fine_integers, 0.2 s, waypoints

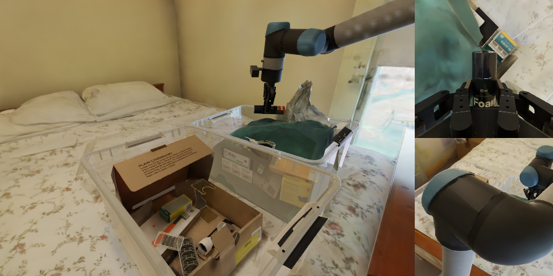R 621 44 222, 7 -7 -100, 66 -75 10, 32. Camera 190 766 453, 68 -61 -41, -67 -74 -2
62129,4447,22242,28540,10790,605,3201

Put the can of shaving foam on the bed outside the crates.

68718,-2542,24529,26975,14336,-115,40
